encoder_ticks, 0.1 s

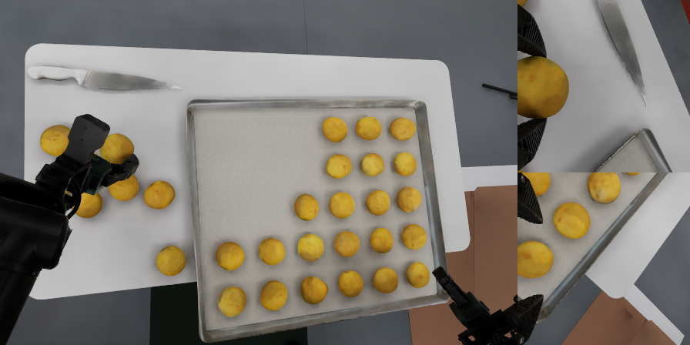R joints 49 -44 -30 -136 -105 24 -70, 267 -459 123, 35 -35 -87, -71 -71 0, 83. L joints -59 50 -70 -68 58 38 -16, 597 335 54, 48 -27 -84, -49 -87 0, 70. Camera 449 196 857, 11 -23 -97, -2 -97 23
2606,1545,1705,505,852,2324,1249,83,1377,2622,1248,1278,2707,2476,1863,70

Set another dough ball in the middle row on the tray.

2606,1545,1705,505,852,2324,1249,83,1362,2639,1256,1244,2718,2498,1870,68
